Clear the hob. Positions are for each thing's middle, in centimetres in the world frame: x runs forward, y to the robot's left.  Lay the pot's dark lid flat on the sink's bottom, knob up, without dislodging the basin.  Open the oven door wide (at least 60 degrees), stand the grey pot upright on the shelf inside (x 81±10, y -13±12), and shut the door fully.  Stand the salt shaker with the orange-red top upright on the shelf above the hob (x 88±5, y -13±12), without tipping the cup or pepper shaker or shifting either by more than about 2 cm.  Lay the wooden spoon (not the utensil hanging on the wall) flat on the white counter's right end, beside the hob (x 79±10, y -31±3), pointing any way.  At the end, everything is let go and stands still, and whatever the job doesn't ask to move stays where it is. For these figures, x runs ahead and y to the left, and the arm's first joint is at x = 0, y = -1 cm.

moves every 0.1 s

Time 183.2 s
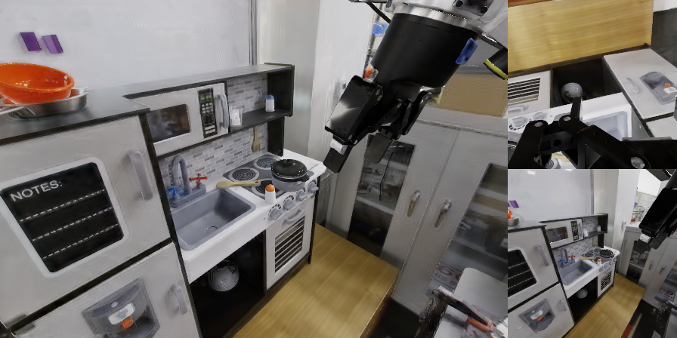C529 R531542320470595506423479440089e654482253

R500505514501499500471
R500511528502498500471
R501515542503498500474
R502514537503498499484
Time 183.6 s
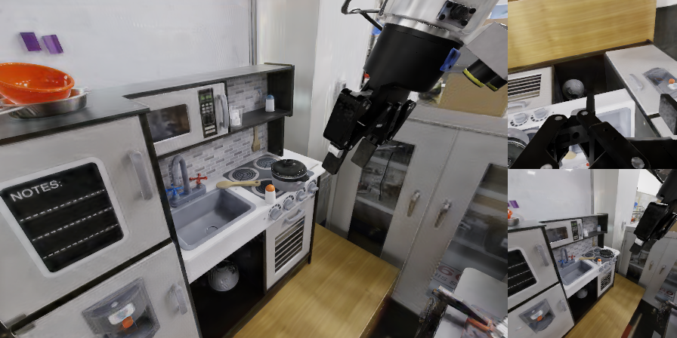C529 R531544325469595507423479440066e653481255

R501514540503497499494
R501514542504496499500
R501515547505496499500
R501512537504496499500
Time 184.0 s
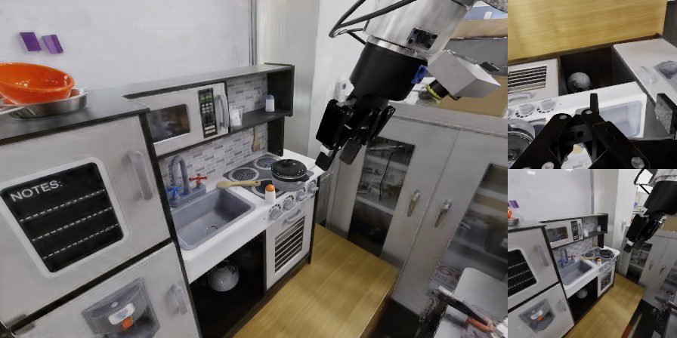C529 R531549337469595509424481438060e647477259

R501513538504496499500
R500513541504496499500
R501514547505496499500
R501510539504497499500
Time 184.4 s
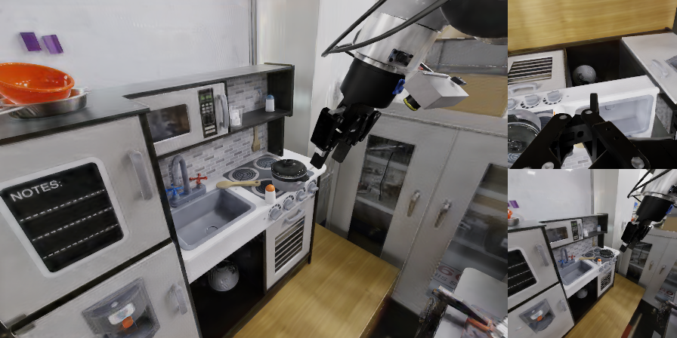C529 R532554348469594511425483436060e642474263

R500510540503497499500
R499510543504496499500
R499511549504496499500
R499509540504496499500
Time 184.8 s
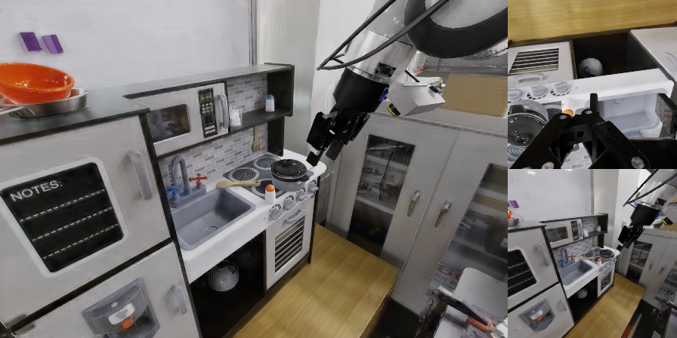C529 R532557357469594513426485435060e638472268

R498510542504496499500
R498511544504496499500
R499513549504496499500
R499510541504496498500
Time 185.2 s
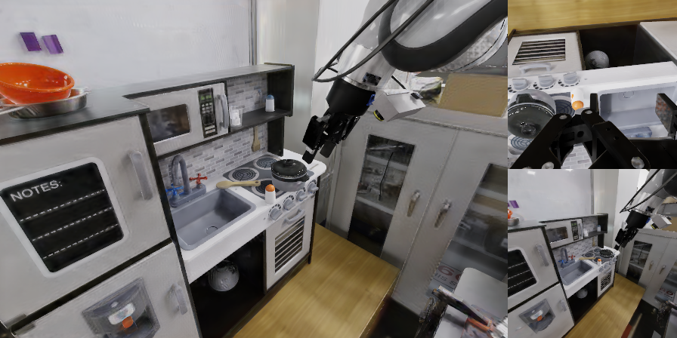C529 R532562369468594515428486432060e631470276

R499511543504496498500
R498511545504496498500
R499512550505496499500
R499509541504496499500
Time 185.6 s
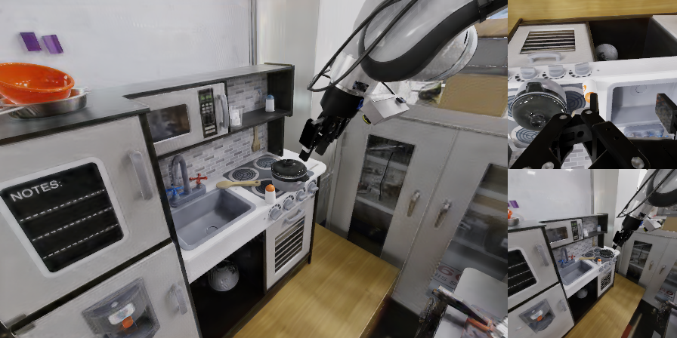C529 R532566380469593517429489430060e625469283

R499511542504496499500
R497511544504496499500
R497512549504496500500
R497510541503497500500
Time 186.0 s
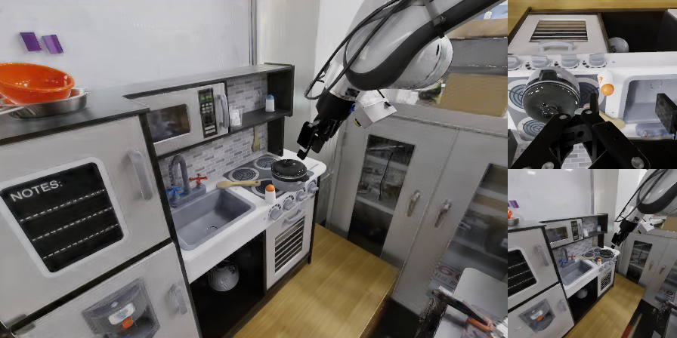C529 R533570391469593520431492428060e620469290

R497511542503497500500
R496511544503496500500
R496512549504496501500
R496509541503497501500
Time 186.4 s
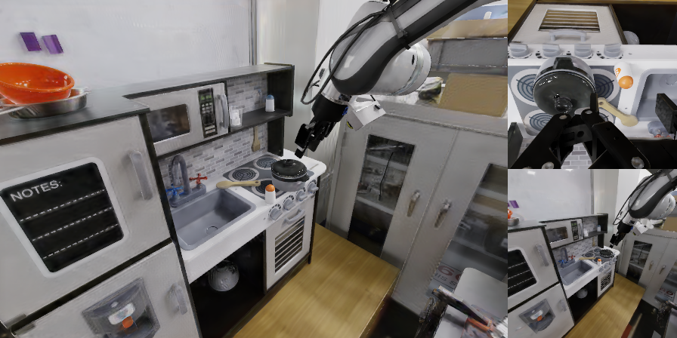C529 R533574402469593522432495427060e614471298

R496511543503497500500
R496512545503497500500
R496512548504496501500
R496510541503497501500
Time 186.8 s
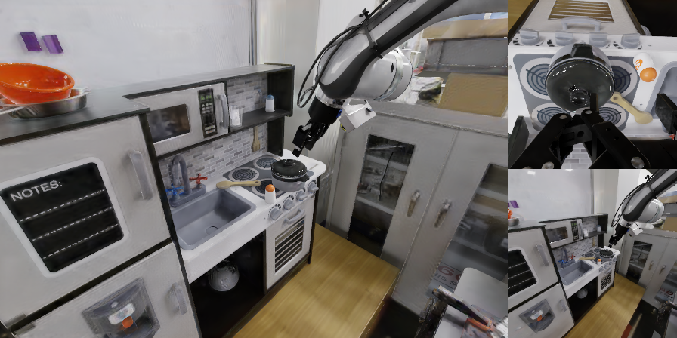C529 R533578411469592523433496426060e608473304

R496509538503497501500
R496507534503497501500
R496505531503497501500
R496504527503497501500
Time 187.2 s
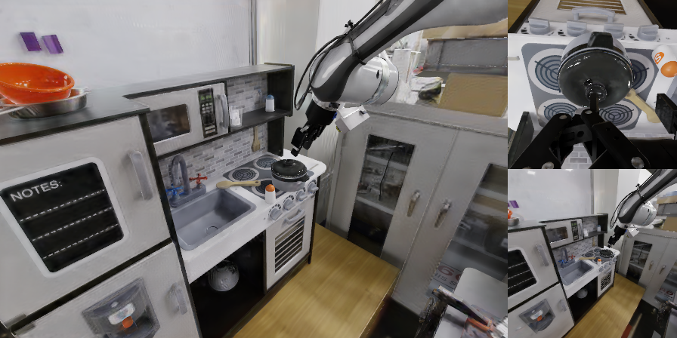C529 R533582421469592525435498424060e604476311

R496502524502498501500
R496501520
R496500518
R497500517502498501500
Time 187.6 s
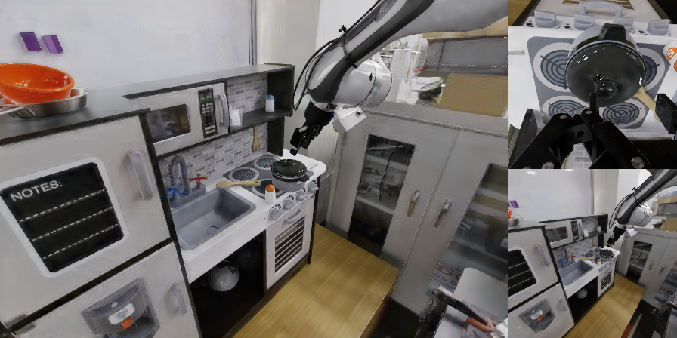C529 R532583425469592525435499424060e602477314

R497500516502498501500
R497500516502498501500
R497499513
R497498510
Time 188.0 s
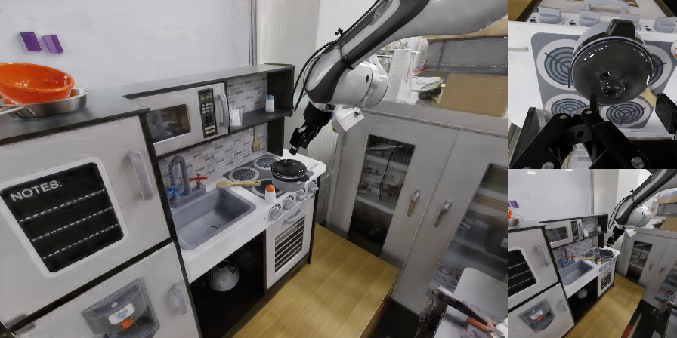C529 R532584428469592526435500424060e601478316

R497497508
R497497507
R497496506
R497496506
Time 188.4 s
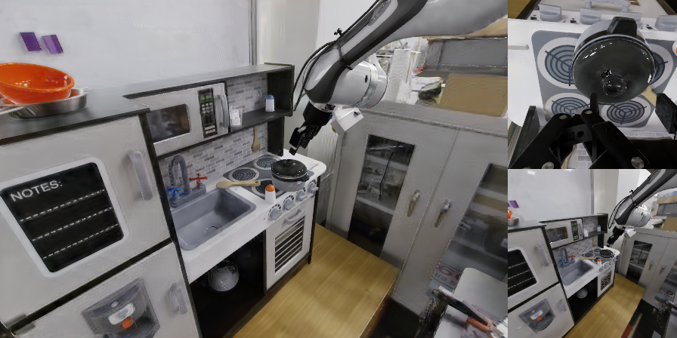C529 R532584429469591526436500423060e600479316

R498497505
R499499503
hold
hold
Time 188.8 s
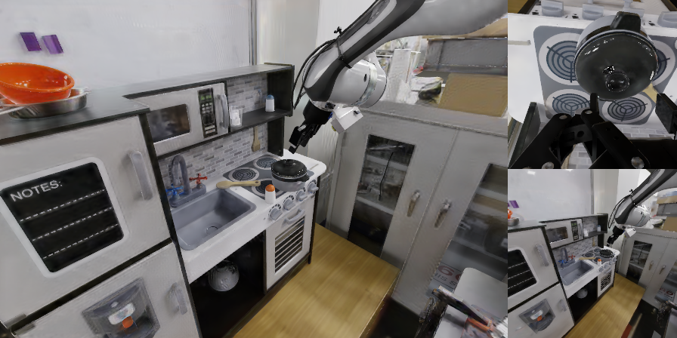C529 R532584430468591526436500423060e600479317

hold
hold
hold
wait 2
R495513504500500500495
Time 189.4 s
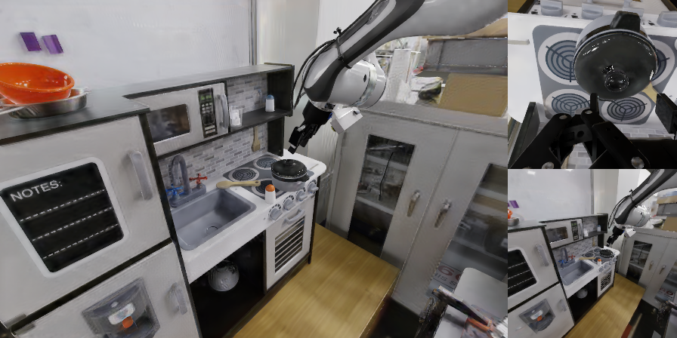C529 R532584430467591526436500423060e600479317

R491524507500500500495
R490528509500500500495
R490529511
R491526511
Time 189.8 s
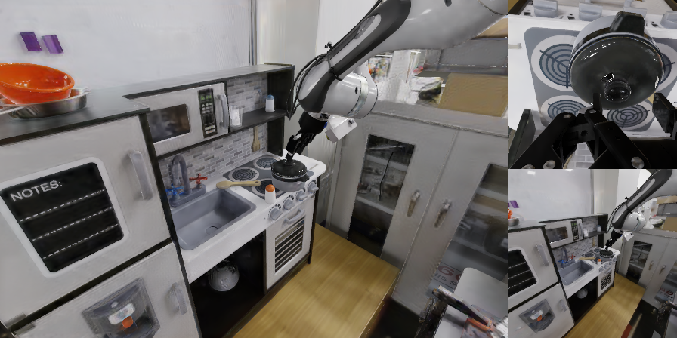C529 R529591431467591526436499423055e597482321

R492521510
R493516509
R494513507
R495510506
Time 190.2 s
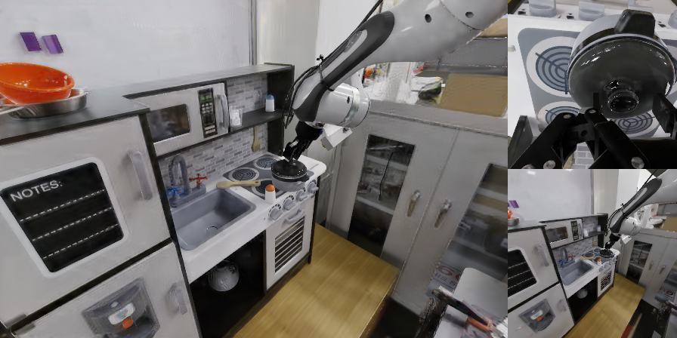C529 R527597433468591526436499423055e594485324

R495509505
R495508505
R496506504
R497504503
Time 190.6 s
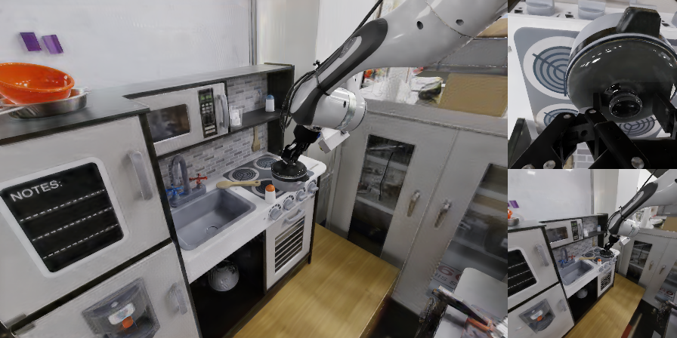C529 R527599434468591526436499423055e593487326

R498501502
R499499501500499500493
R500499501500499500493
R500499500500500500492
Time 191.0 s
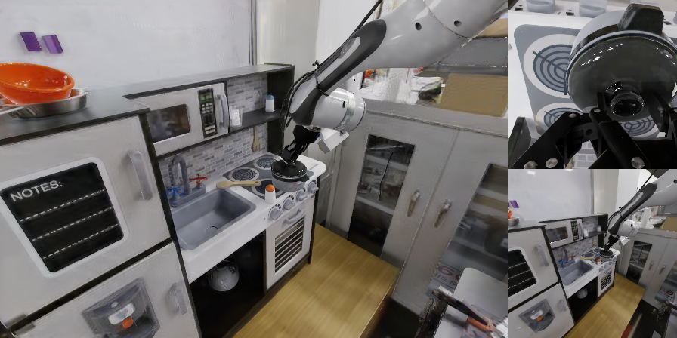C529 R526599435467591527437500423048e593487326

hold
R500499499500500500494
hold
R500499499500500500493
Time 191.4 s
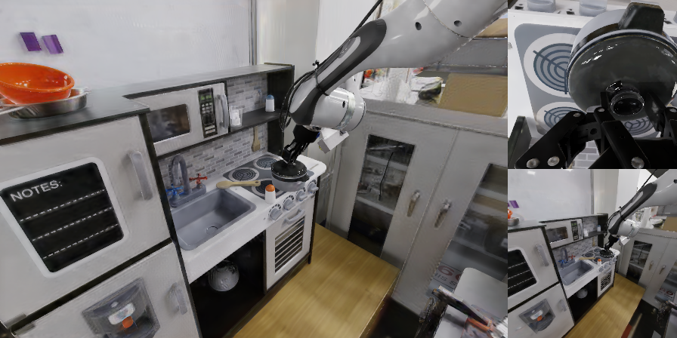C529 R526599435467591527437500423042e593487326

R501499498
R501500498499500500460
R501500498499500499462
R501501498499500499465
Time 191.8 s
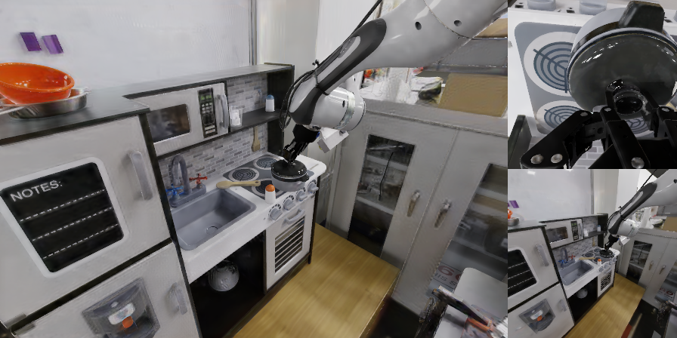C529 R526599435467591527437500423032e593487326

R501501498499500499469
R501501498499500499469
R501501498499500499469
R501501498
R501501498
R501501498
R501501498
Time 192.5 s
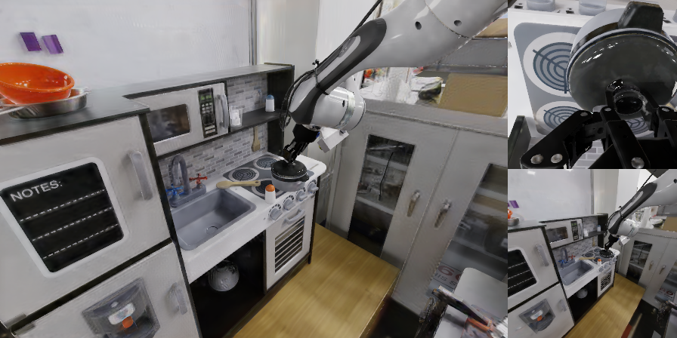C529 R526599435467591526437499423032e593487326

R501501498
R501501498
R501501498
R501501499
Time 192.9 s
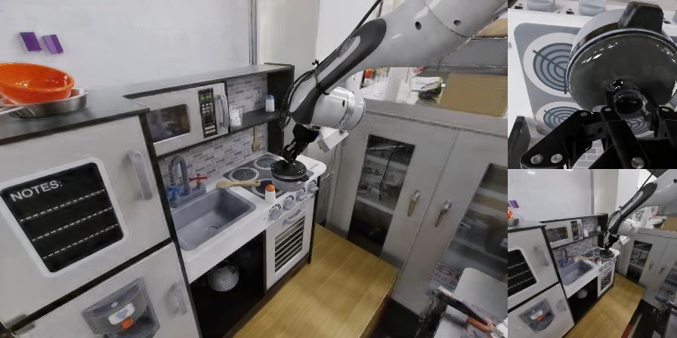C529 R526599435467591526437500423032e593487326

R501501499
R501501499
R496486495
R491471492
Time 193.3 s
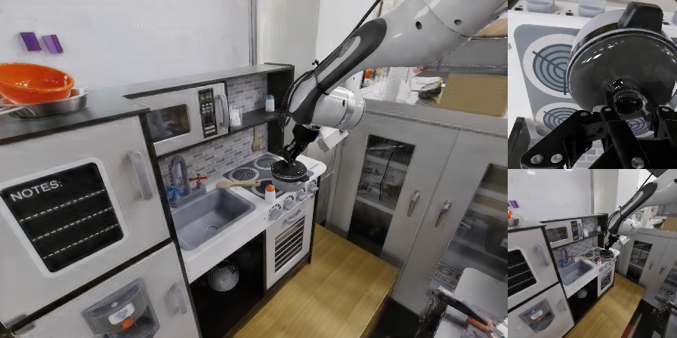C529 R526599434469591525437500423032e593487326

R478471485
R467473481502501502490
R460480478502502502490
R471487484502502502490
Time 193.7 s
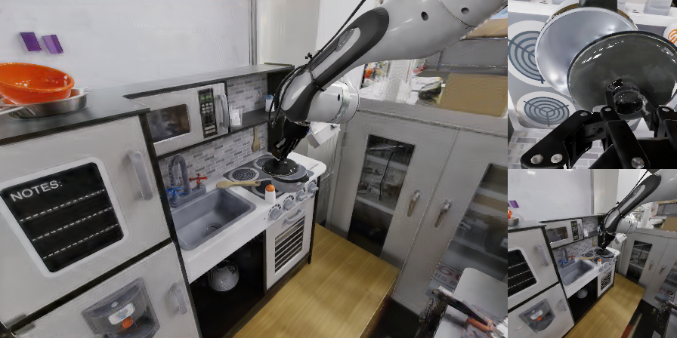C529 R516594427469592524437499423032e591485322

R472491485502502502490
R472491486503502502490
R466491484503503502490
R472491488503502502490
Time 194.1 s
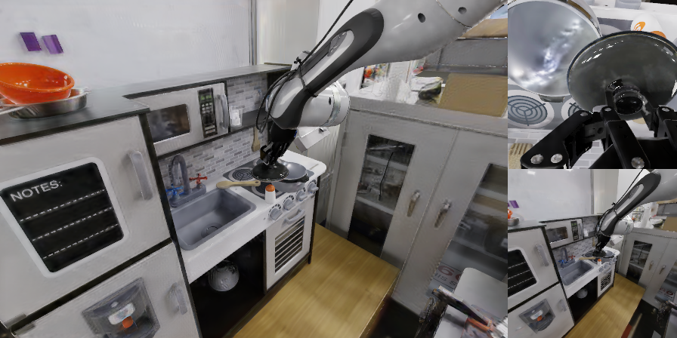C529 R508594420470592524436499423032e589485319

R469491488504502502490
R467492489504502502490
R462492487504503502490
R467492492504502503490
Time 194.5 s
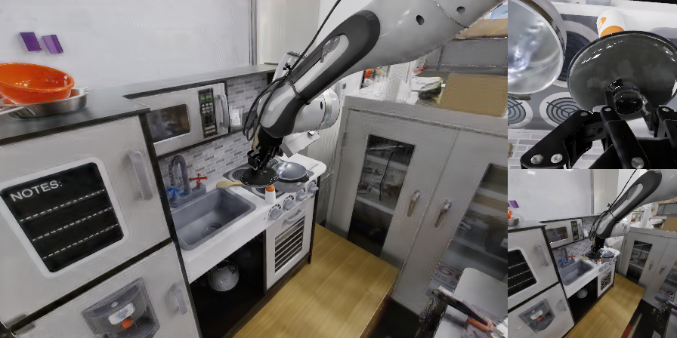C529 R499594413471593524435499424032e586485316

R464492493504502503490
R461493494504502503490
R456494492504503503490
R462495496504502503490
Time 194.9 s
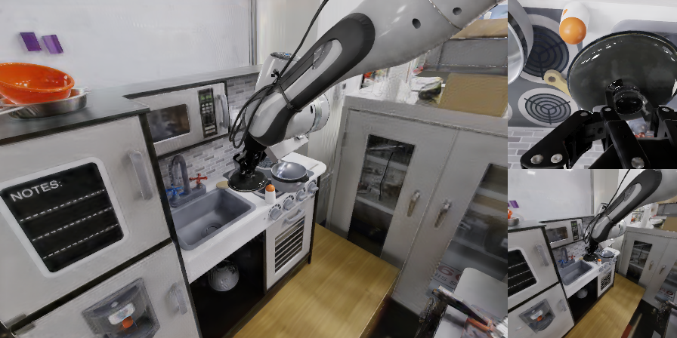C529 R490593406471593525434499425032e583486314

R460496494504502503490
R459496493503502503490
R454495491503502503490
R462495495503501503490
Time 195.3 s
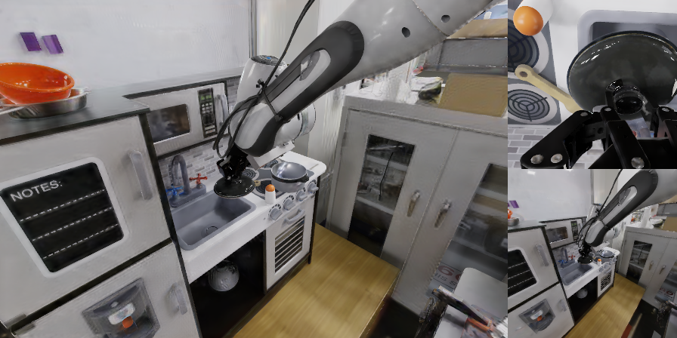C529 R481593401471592526433500426032e578488312

R461503496503501503490
R461510496502501502490
R459514496502502502490
R460524500502501502490
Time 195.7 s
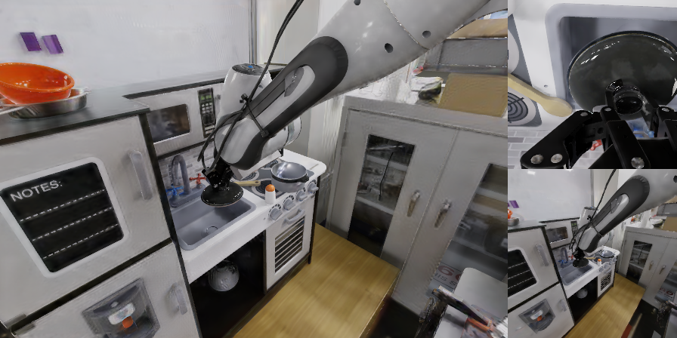C529 R472597396472592526432500427032e573491311

R463532504502501503490
R469533509503501503490
R473536513503501504490
R475539513503500504490
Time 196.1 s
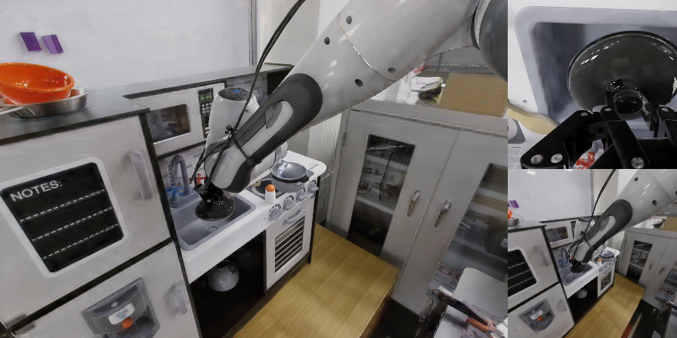C529 R468607395473593526431501427032e567497312

R477532512503500505490
R479531510502500505490
R481529508501500505490
R485530506500500505490
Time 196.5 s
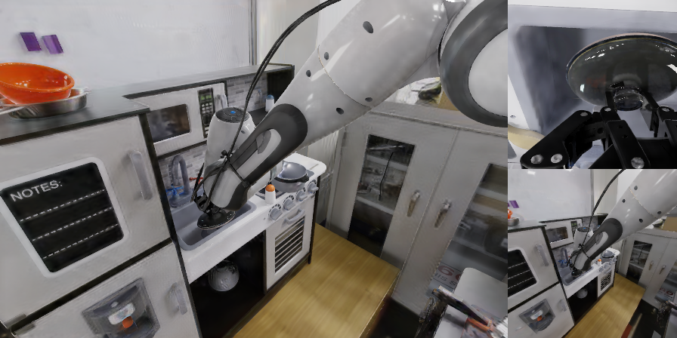C529 R466619397474592528432503427032e562505314

R486524505500501505490
R487520505500501506490
R488517505500501506490
R488515504500500506490
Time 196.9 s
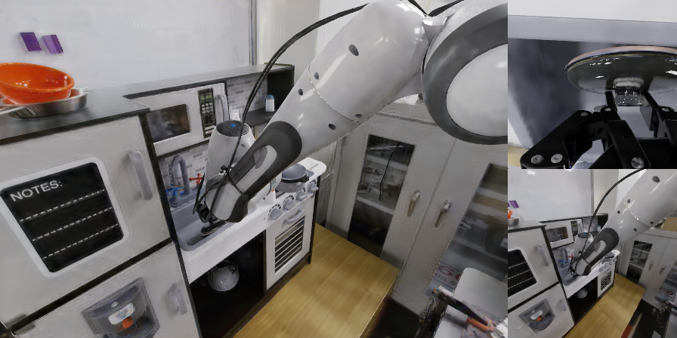C529 R465624397473592529432503427031e560508315

R489515504499500505490
R490517503499501505490
R491519503499501505490
R491520503499501505490
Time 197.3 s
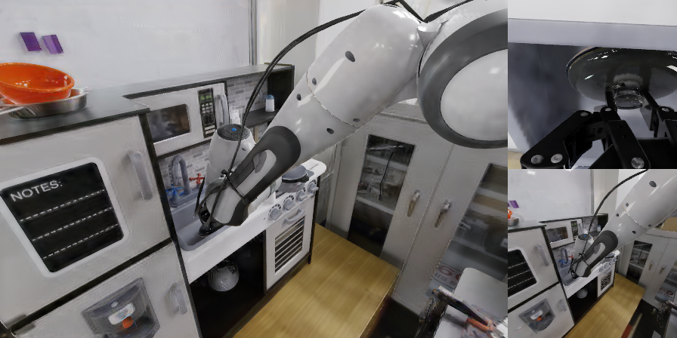C529 R465626397473592530432503427031e560509316

R491520503499501504490
R491518503498501504490
R491515503498501504490
R491512504499501505490
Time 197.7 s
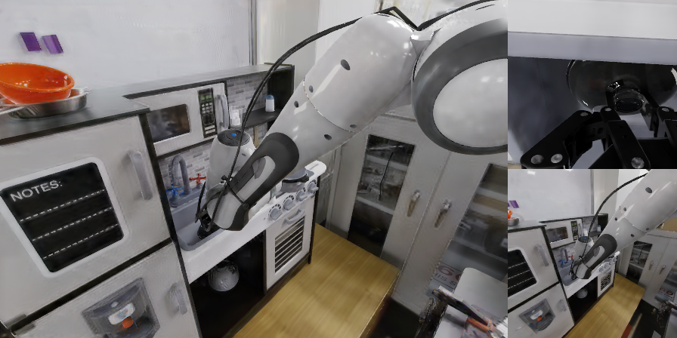C529 R465629397473592529432504427031e559511316

R490508504499501505490
R490506505499501505490
R491504505499501505490
R493502504499500503490
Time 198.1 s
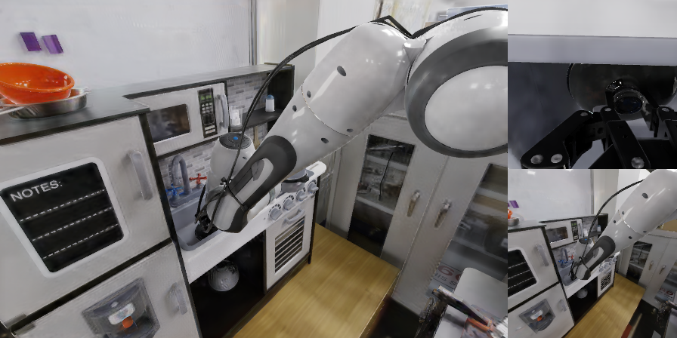C529 R464631397471591529431500428032e559513318

R496501502
R498501500
R499501498
R500501498
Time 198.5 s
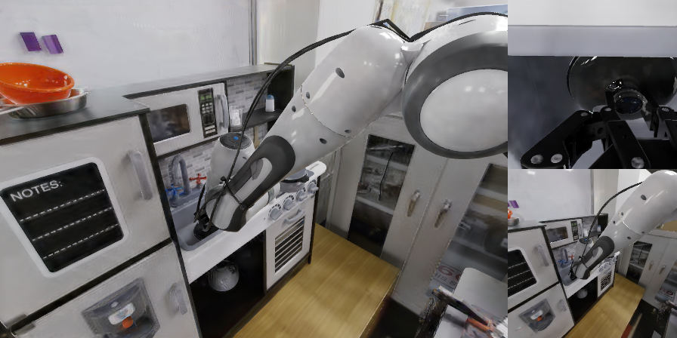C529 R463631398470591529430499428032e559513319

R500501497
R500501497
R500501497
R501501498
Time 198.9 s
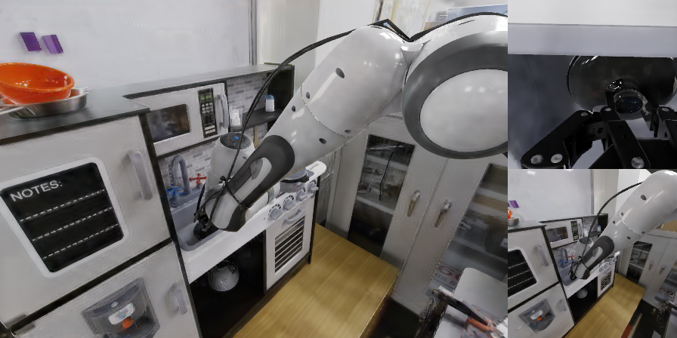C529 R463631398469591528431500427032e559513319

R501501498
R501501498500500500521
R501501498500500500521
R501501498500500500521
